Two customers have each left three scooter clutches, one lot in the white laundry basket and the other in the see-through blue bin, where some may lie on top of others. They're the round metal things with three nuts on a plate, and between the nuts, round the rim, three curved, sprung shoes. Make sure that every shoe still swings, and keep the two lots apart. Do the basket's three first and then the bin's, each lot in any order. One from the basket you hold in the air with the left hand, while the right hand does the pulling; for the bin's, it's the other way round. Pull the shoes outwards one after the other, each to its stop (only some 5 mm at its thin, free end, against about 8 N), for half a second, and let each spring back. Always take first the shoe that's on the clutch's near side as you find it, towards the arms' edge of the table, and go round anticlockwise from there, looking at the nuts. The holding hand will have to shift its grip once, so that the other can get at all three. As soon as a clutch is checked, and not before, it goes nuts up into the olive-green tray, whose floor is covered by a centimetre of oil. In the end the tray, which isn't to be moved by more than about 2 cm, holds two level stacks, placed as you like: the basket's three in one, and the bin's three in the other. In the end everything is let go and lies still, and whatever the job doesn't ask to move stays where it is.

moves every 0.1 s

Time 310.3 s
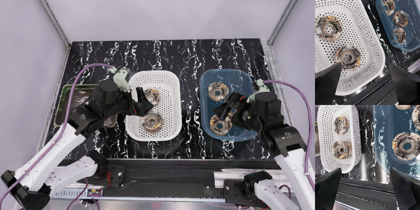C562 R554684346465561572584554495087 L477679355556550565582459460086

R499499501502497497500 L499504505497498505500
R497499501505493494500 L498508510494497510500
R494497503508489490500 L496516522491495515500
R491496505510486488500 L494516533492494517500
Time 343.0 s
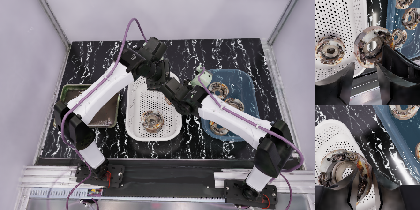C562 R521694370521566572584526452024 L499680373534586537594465496041

R516495502505506494490 L507521502495493503500
R516495502505506493490 L507521502495493503500
R515496502504505494490 L506521502495494503500
R513497501503504494490 L505520502495495503500
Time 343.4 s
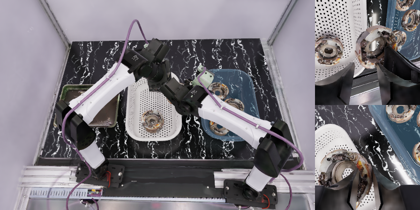C562 R523693371525564573583525450024 L501682374532587537594465500041

R510498501502503495490 L503516502496496503500
R507499500502502497490 L501508501498498501500
R504500500
L499497499
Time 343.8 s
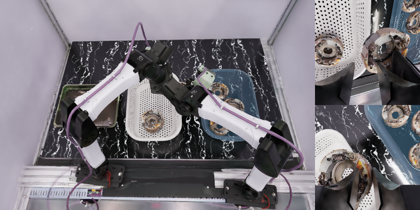C562 R525692371529561574583523449024 L501686374529589535594467504041

L499496499
R500502499 L499496499
R500502499 L499496499
R500502499 L499496499
R500502499 L499496499
R500502499 L499497499
R500502499 L499497499
L499497499
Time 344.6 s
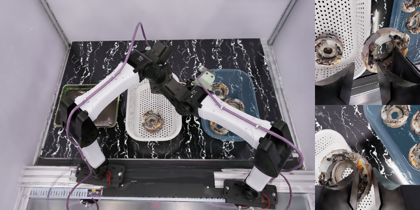C562 R526693371529561573583523449024 L501686374529589535594467504041

L499497499
hold
R499498501
R499499501
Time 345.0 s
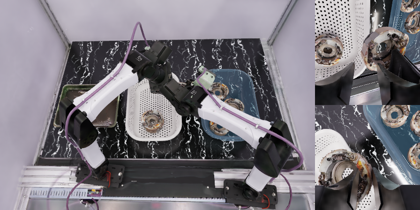C562 R526693371529561573583522449024 L501685374530588536594467503041

hold
hold
hold
hold
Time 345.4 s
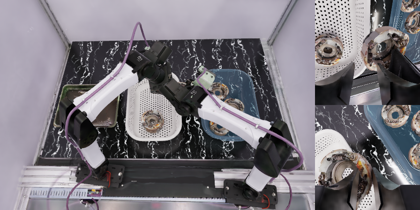C562 R525693371529561574583523449024 L501685374530589536594467503041

L503500500500502500500
L504499500500503500500
L506503501500503500500
L507507503
L508512504
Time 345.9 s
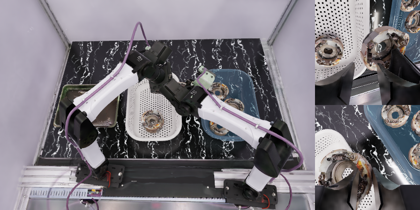C562 R525693371529561574583523449024 L501685374531588536594467502041

L508516505
L508519504
L508517504
L508515504
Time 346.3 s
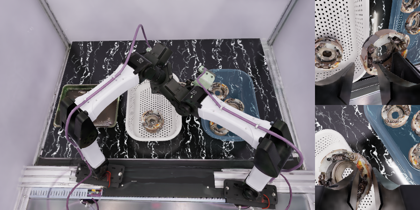C562 R525693371529561574583523449024 L502688375531588536594466501041

L508516504
L508517504
L508519504
L507518503
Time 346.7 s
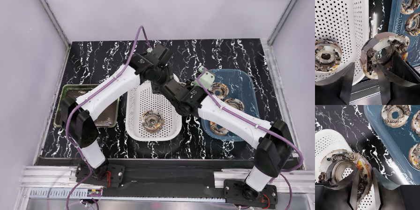C562 R525693371529561574583523449024 L503690376532587537594466501041

L506515502
L505512501
L505511501
L505511501
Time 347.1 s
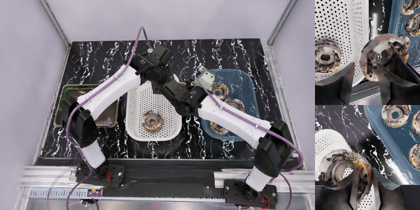C562 R525693371529561574583523449024 L503690376532587537594465501041

L505511500498501502500
L504510500
L503506499
hold
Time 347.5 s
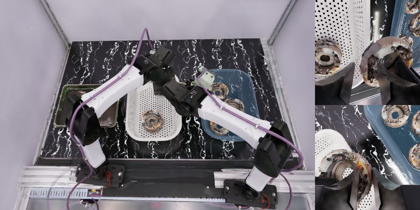C562 R525693371529561574583523449024 L504694376530589535595467501041

hold
hold
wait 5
L500499500500500499460
L500500499500500499460
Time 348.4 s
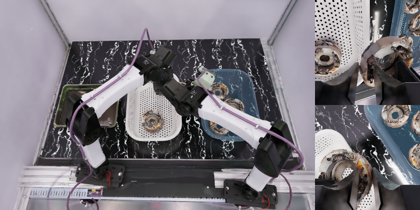C562 R525693371529561574583523449024 L504694376531589535594467501026

L501500499500500499474
R500500499 L500500499500500499475
R500507497497499498490 L503493500501500497475
R501515495494498496490 L506486501503500494475
R501515495494498497518 L506486501503500494490
R501515495495498497518 L505486501503500494490
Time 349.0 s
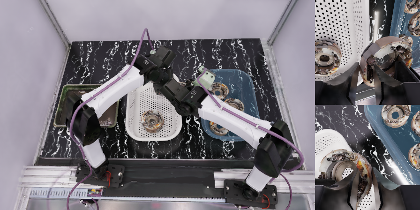C562 R525692371527560575582525449032 L504694376530589534595468501026

R501509491495498497517 L505487501503500494490
R505512484491498493500 L508482503504499493490
R508513475487496488500 L513476508506501491490
R508509469485493487500 L515473510507503490490
